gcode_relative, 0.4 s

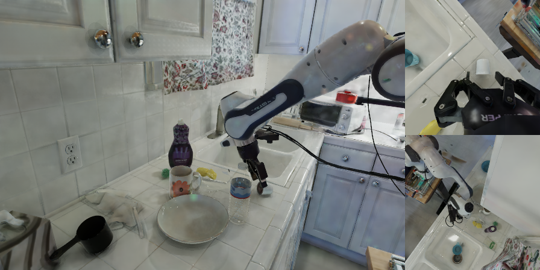R 518 -260 47, -37 -9 -92, -61 77 18, 73. Camera 384 535 509, 40 -85 -34, -90 -44 3

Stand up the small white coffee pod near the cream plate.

G91 G1 X-2.1 Y-0.5 Z-8.3
